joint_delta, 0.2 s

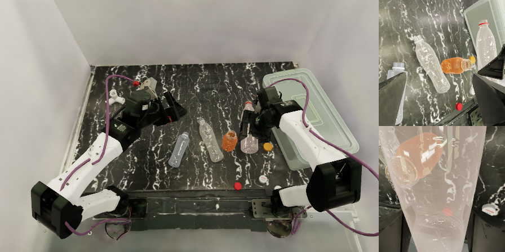R joints 14 78 62 -55 -12 23, 242 -194 134, 25 27 -93, -9 -95 -30, 61. L joints -30 65 55 -17 7 -41, 292 87 245, 71 -54 -45, -19 -76 62, 87. Camera -171 19 944, 50 2 -86, 0 -100 -2

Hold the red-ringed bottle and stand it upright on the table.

R484543575504387390494 L518559435770601417500
